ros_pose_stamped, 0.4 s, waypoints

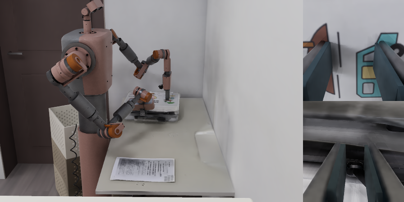R 267 224 72, 6 71 -70, -100 0 -9, 12. L 399 363 124, 2 0 -100, 2 100 0, 30. Camera 518 -1776 879, -10 93 -34, 99 10 0
right_pose: {position: {x: 0.2673, y: 0.2236, z: 0.0721}, orientation: {x: -0.665, y: 0.640, z: 0.241, w: 0.300}}
right_gripper: {position: 0.0122}
left_pose: {position: {x: 0.3992, y: 0.3625, z: 0.1243}, orientation: {x: 0.009, y: 1.000, z: 0.000, w: 0.011}}
left_gripper: {position: 0.0297}

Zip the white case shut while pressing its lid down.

right_pose: {position: {x: 0.2930, y: 0.2234, z: 0.0721}, orientation: {x: -0.667, y: 0.639, z: 0.236, w: 0.303}}
right_gripper: {position: 0.0000}
left_pose: {position: {x: 0.3975, y: 0.3624, z: 0.1226}, orientation: {x: 0.013, y: 1.000, z: 0.003, w: 0.000}}
left_gripper: {position: 0.0299}
